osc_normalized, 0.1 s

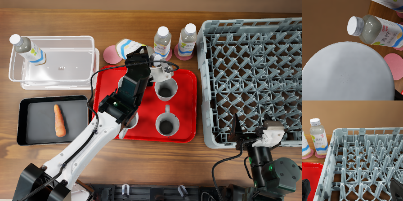R 252 -275 233, 96 1 -27, 1 -100 -1, 88. L 450 41 225, 88 -17 -43, -46 -22 -86, 56. Camera 145 5 880, 23 2 -97, 2 -100 -2

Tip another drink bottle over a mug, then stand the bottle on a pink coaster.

[0.000, 0.000, 0.000, 0.000, 0.000, 0.000, -0.87, 0.110, 0.041, -0.036, -0.205, 0.065, 0.118, 0.68]
